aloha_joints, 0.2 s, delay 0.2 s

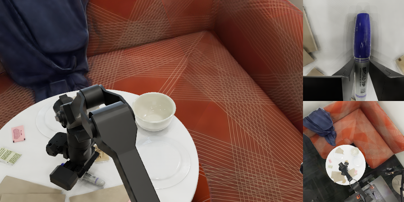R joints 7 150 99 -35 -2 -33, 462 60 13, 6 4 -100, 65 -76 1, 17. Camera -289 177 969, 68 -28 -68, -38 -93 1
[0.117, 2.626, 1.737, -0.613, -0.035, -0.583, 0.20]

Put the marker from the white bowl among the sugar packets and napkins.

[0.116, 2.626, 1.737, -0.614, -0.035, -0.583, 0.54]
